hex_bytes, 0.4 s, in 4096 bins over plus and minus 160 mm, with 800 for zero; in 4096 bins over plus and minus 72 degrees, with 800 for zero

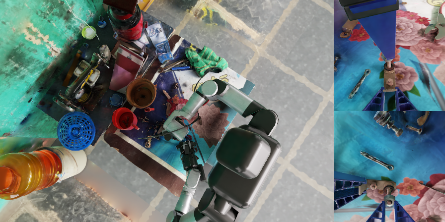R 94 1459 71, 13 99 4, -32 0 95, 12. L 103 1490 32, -16 37 91, 99 0 17, 15. Camera 1501, 0 99 12, 100 0 0

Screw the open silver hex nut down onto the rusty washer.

81580289483B8029E4FFF800800800800800800FFF
